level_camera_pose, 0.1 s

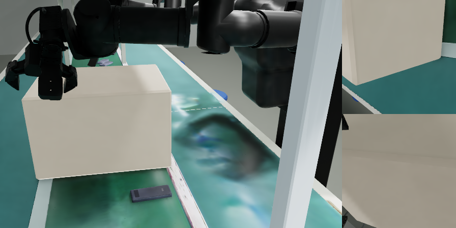R -292 276 1154, -22 60 -77, 25 -72 -64, 108. L -343 274 822, -37 68 63, -92 -18 -34, 108. Camera 566, 0 38 92, 100 0 0
R427569538478560423525428436108 L414569456463568563408482466108

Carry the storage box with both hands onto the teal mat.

R429572538474559424518426436108 L418569456468571562405474480108
